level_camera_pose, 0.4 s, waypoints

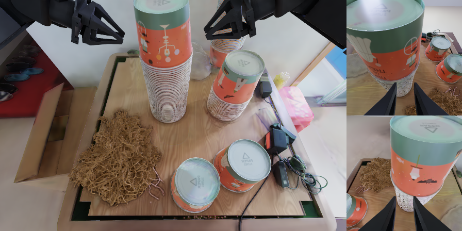R 91 220 379, -86 51 -4, -5 -2 100, 25. L -138 227 372, 86 51 4, 4 0 -100, 25. Base. Camera 609, 0 85 52, 100 0 0
R523555345414551496495498600025 L465557343586551504504500400025 B500500500

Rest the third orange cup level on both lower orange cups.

R522555350414551496494498600025 L465556347586551505506500400025
